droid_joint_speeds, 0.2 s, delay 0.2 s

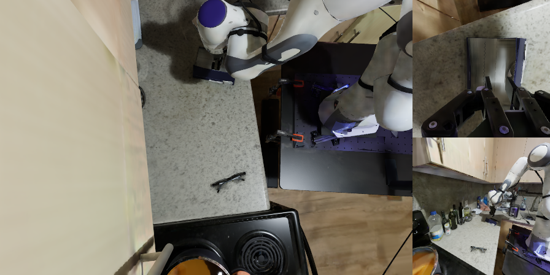R joints -3 9 -14 -139 -14 144 2, 447 -161 110, -10 -15 -98, 14 98 -16, 26. Camera 474 272 1036, 1 -15 -99, -100 -5 0

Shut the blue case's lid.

[-0.02, 0.06, -0.04, 0.00, -0.04, 0.09, 0.01, 0.70]
